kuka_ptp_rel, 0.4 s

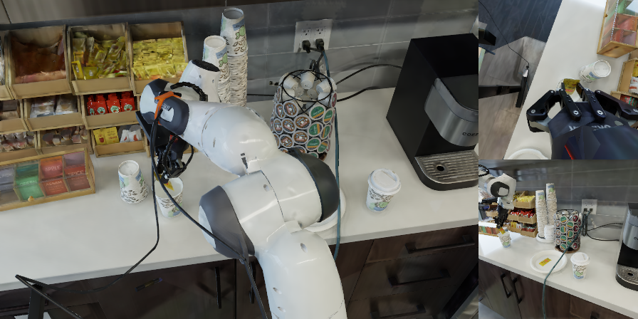R joints 14 26 -8 -94 31 115 69, 646 180 176, -9 41 -91, 98 21 0, 35. Camera -189 200 1138, 64 -18 -74, -27 -96 0

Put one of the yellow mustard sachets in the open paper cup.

PTP_REL {A1 -0.33, A2 2.37, A3 0.60, A4 -0.94, A5 0.98, A6 2.92, A7 -1.61}
GRIP(0.5)
